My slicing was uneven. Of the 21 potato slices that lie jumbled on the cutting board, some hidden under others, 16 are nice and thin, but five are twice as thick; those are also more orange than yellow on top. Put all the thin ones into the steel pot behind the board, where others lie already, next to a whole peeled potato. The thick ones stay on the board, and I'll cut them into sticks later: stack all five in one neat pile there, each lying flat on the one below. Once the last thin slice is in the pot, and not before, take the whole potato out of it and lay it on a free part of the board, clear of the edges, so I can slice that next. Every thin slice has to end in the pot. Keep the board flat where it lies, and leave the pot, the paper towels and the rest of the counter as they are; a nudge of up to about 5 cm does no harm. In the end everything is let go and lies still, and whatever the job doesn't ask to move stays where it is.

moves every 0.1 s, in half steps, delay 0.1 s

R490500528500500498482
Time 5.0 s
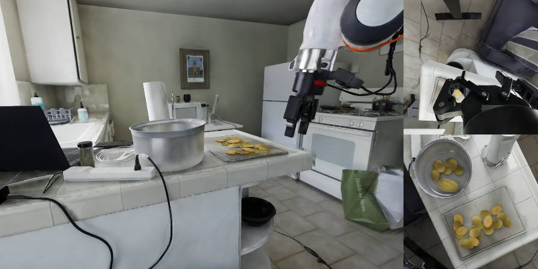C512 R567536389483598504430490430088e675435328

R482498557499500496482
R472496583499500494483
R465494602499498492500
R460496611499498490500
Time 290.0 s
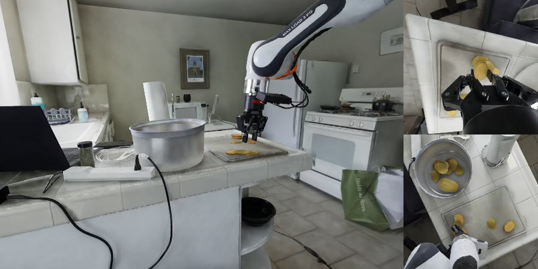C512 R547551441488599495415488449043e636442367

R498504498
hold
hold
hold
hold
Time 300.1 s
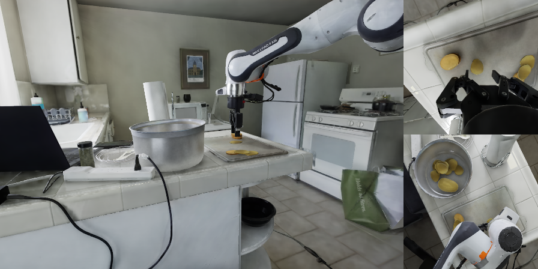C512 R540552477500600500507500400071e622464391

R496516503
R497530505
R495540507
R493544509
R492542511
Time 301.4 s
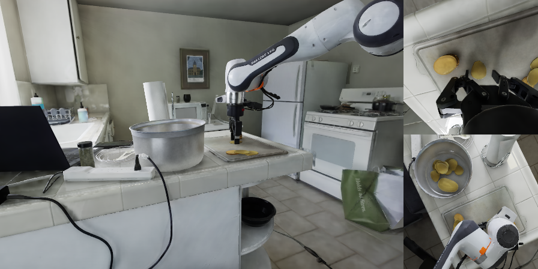C512 R539561477500600500507500400071e621467393

R499514506500500500494
R499512506502500500487
R501514504500500498492
R501514504500500498486
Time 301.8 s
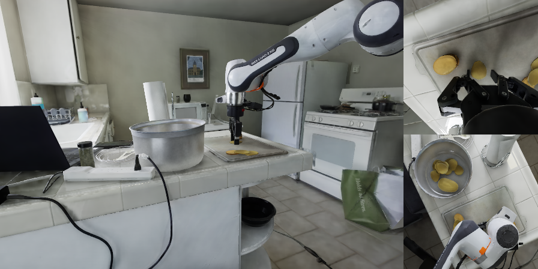C512 R539561477499600500507500400061e621467393

R502516502500500498492
R502516502500500498486
R504520501500500498493
R504520501500500498485
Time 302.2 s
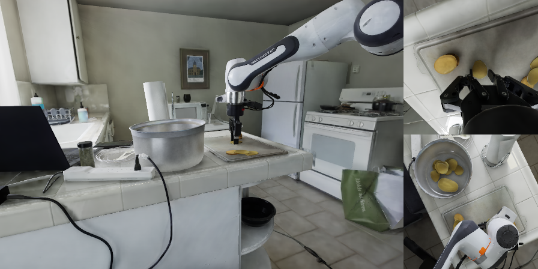C512 R539560477499600500507500400045e621467392

R506518499500500498490
R506518501500500498490
R506518501500500498490
R506518501
R506518501
R506518501
R506518501
R506518501
R502508502
R501500504
R499482506
R499464506
R497454507
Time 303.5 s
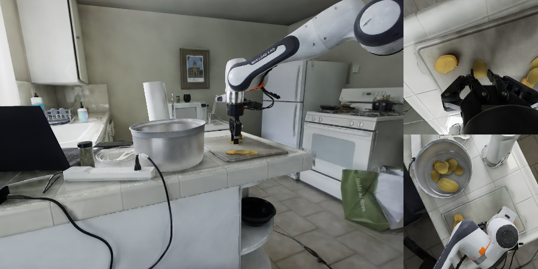C512 R539560477499600500507501400045e621466392

R499448504
R498454502
R498464502
R498476500
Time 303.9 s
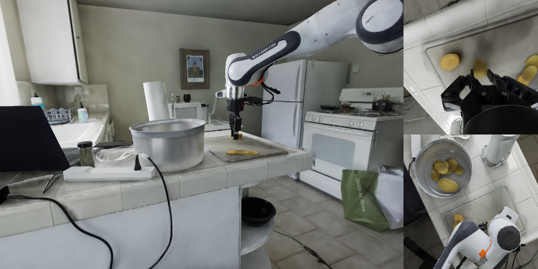C512 R539555478499600501507501400045e622465392

R496484501
R496488501
R496488501
R496488501
R496488501
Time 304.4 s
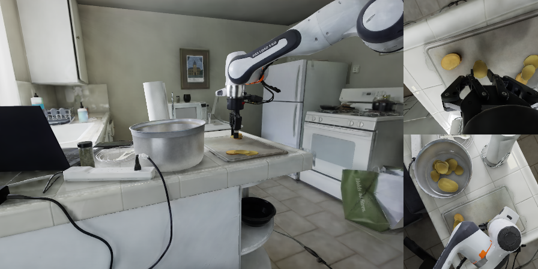C512 R539553478500600501507501400045e622465391

R494490503
R494496503
R492502503
R492508503
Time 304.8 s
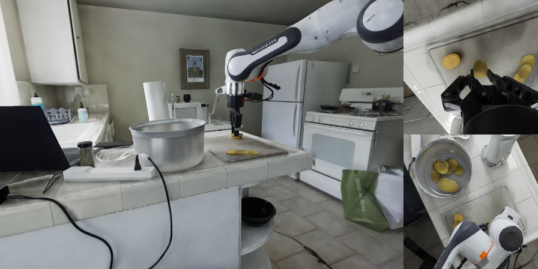C512 R539551478500600500507500400045e622465392

R494508501
R496506501
hold
hold
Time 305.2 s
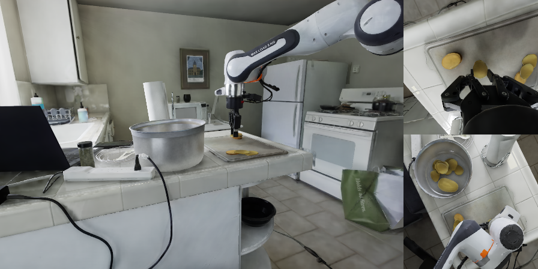C512 R539553478500600500507500400045e621466392

R500496500
hold
hold
hold
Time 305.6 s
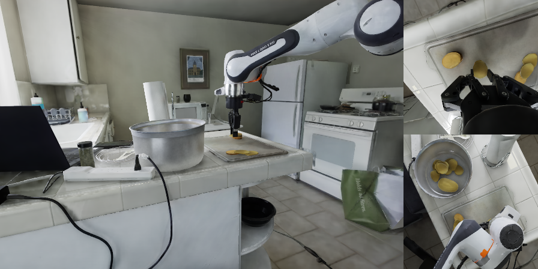C512 R538552479500600500507500400045e621466392

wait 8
R474470476501500504490
R447440453503500508490
R421412433504500512490
R408396423504502514490
R407392419504504514490
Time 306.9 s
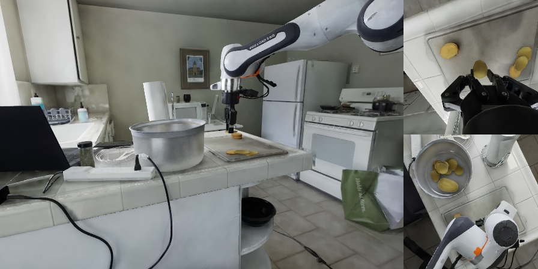C512 R531545473497600502509502400045e620464389

R410398422502506514490
R408408425502506516490
R406418425502506516490
R411438432502506514490
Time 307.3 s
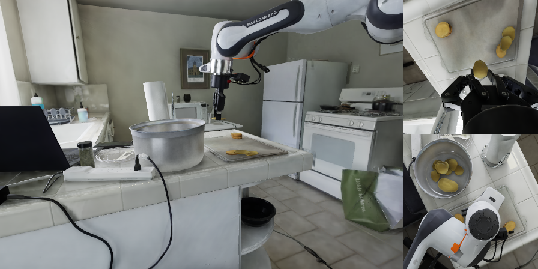C512 R515527459489599506509507401045e618460382

R416454438502506512490
R421466445499506510490
R444480466499506508490
R441488468499506508490
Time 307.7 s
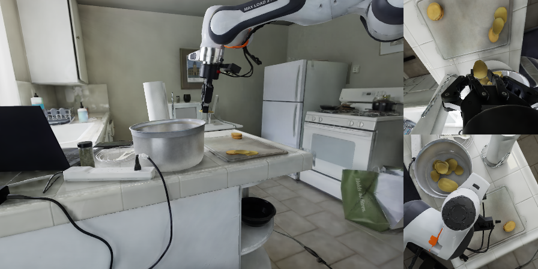C512 R503520449484599507509509401045e615460378

R434496465501506508490
R421498457501506510490
R433502470501506508490
R427508470503504510490
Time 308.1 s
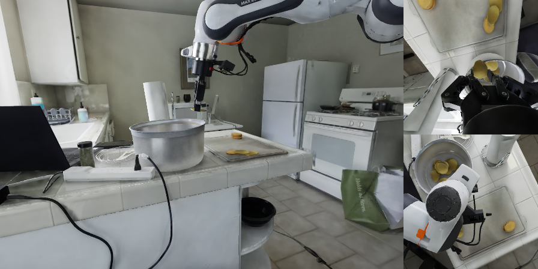C512 R497519443482598507509509401045e613461377

R423514473505506509490
R412520469506506511490
R428518478505506509490
R428528480506506511490
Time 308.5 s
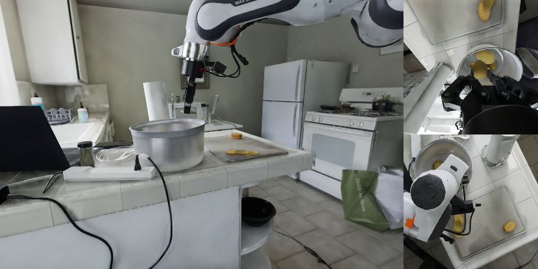C512 R488520435479598507509509401045e609463375

R429538482506506511490
R424548477508506511490
R439538485507506509490
R441548485505506509490
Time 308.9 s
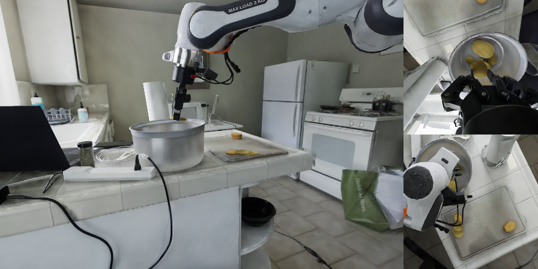C512 R479525430476597509508511401045e605467374

R444558488505506509490
R444566490505506509490
R455556495505506507490
R459554494505506505490
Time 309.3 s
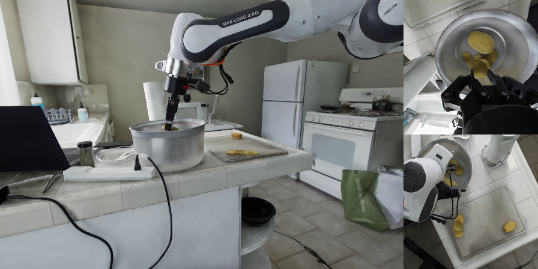C512 R472535425474596510508512401045e601471373

R463546497505506505490
R465540499505506505490
R468534503505504505490
R470530504505504505490
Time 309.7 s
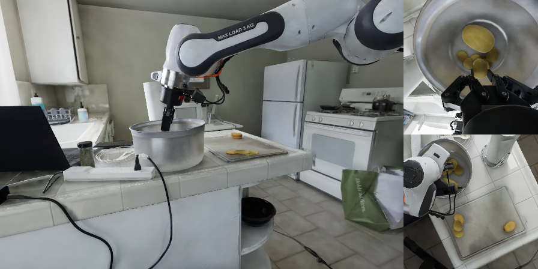C512 R470541423474596510508512401045e599474373

R473526508505506505490
R473522510505506505490
R475520510505506505490
R475516510505506505490
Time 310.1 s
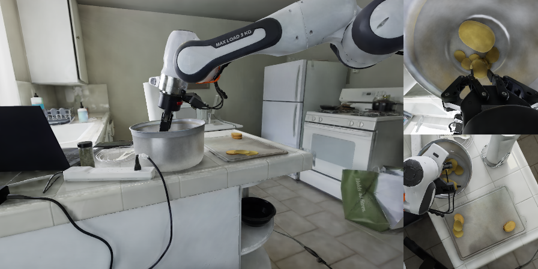C512 R468545422473596509508512401045e598476372

R475516510505506505490
R475516510505506505490
R477514509505506505490
R479510511505506505514
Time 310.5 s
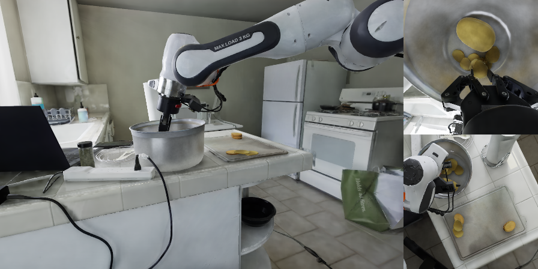C512 R467547421473596509508512401045e597477372

R482506513505506503512
R484504515505506503512
R484502515505506503500
R485504510503504504500
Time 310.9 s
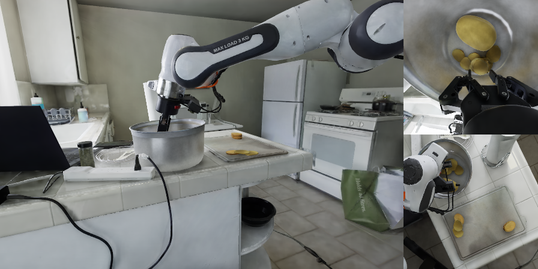C512 R466547422473596510507513401057e597478372

R489504506
R492502503
hold
hold
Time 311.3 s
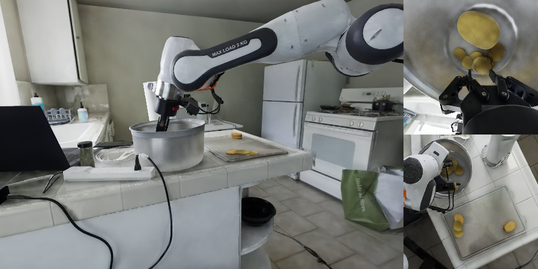C512 R464548423472595512505514401057e596480373

R501498496
R501498496
R504500497
R504500499
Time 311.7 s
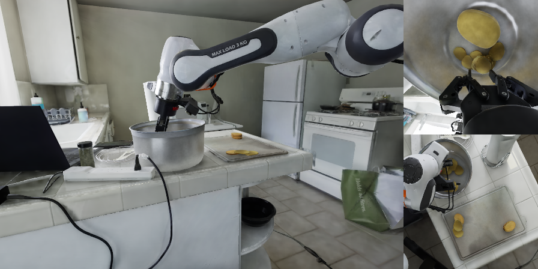C512 R464548423471595512505514401057e595480373

R504500499
R504500499
R504500501
R504500501
R504500501
R504500499
R504500497
R504500497
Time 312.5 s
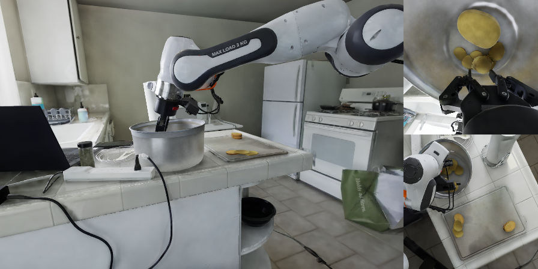C512 R464548423472595512505514401057e596480373

R504500497
R504500499
R504500499
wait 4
R529464506
R556432512
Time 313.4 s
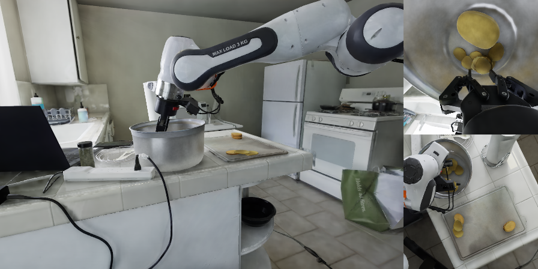C512 R465547423471595512505514401057e597477373

R585404516499502494500
R603388513497502490500
R621392508492502487514
R626406505489502483514
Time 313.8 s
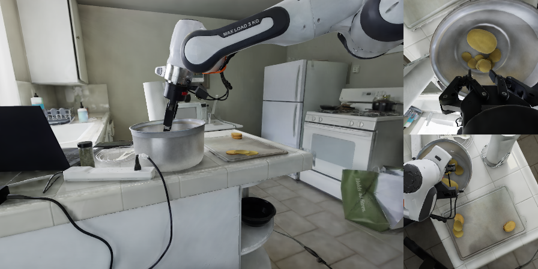C512 R474534427473595514503515401057e604468373

R622436502488500486514
R611460502488500488500
R601478499488500490500
R599494499488500490500
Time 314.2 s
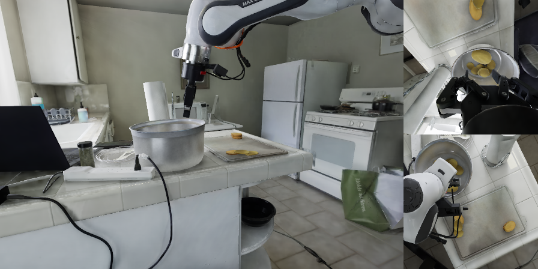C512 R493522430481597513501513401071e615455371

R599502499489500492500
R599506499489500492500
R599516501489500492500
R595524502489500494500
